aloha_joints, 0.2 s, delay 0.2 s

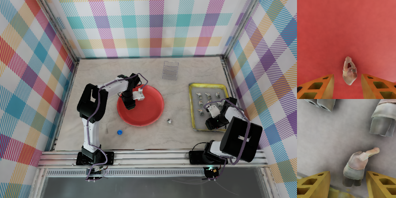R joints -25 76 32 -39 -8 -45, 189 -369 18, 14 8 -99, 36 -93 -2, 42. L joints -28 117 81 -56 -3 37, 325 139 29, -2 6 -100, -91 -42 -1, 32. Camera -168 -3 946, 50 2 -86, -1 -100 -2
[-0.497, 2.040, 1.420, -0.986, -0.045, 0.641, 0.35, -0.431, 1.329, 0.551, -0.687, -0.138, -0.791, 0.45]

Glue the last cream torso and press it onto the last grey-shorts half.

[-0.497, 2.070, 1.411, -0.968, -0.043, 0.641, 0.35, -0.429, 1.331, 0.557, -0.677, -0.129, -0.789, 0.46]
